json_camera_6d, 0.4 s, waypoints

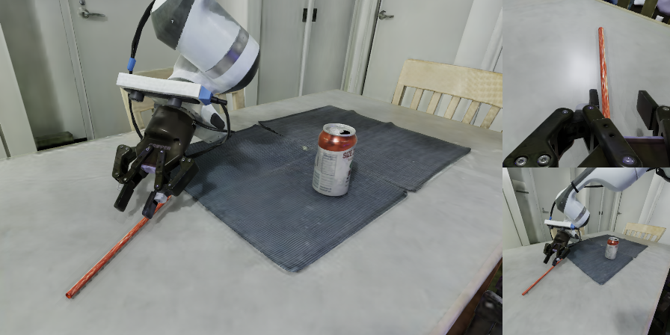R -173 58 488, -27 86 -43, -95 -18 24, 44. Camera 317, 4 -89 -46
{"arm": {"position": [-0.173, 0.058, 0.488], "rotation": [-0.130, -0.478, -0.868, -0.953, -0.182, 0.243], "gripper": 0.044}}

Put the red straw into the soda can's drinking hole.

{"arm": {"position": [-0.175, 0.058, 0.487], "rotation": [-0.139, -0.487, -0.862, -0.950, -0.179, 0.254], "gripper": 0.044}}
